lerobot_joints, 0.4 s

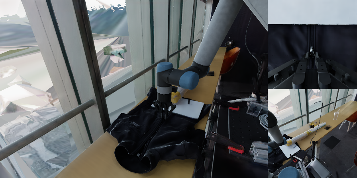R joints -195 -50 122 -162 -90 74, 515 0 44, 0 -1 -100, -100 -1 0, 15. Camera 265 581 510, 56 -72 -42, -81 -58 -9
{"j1.pos": -194.9, "j2.pos": -49.7, "j3.pos": 121.6, "j4.pos": -162.1, "j5.pos": -90.0, "j6.pos": 74.5, "grip.pos": 18}

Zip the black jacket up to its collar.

{"j1.pos": -191.8, "j2.pos": -49.9, "j3.pos": 121.6, "j4.pos": -161.9, "j5.pos": -90.0, "j6.pos": 77.5, "grip.pos": 0}
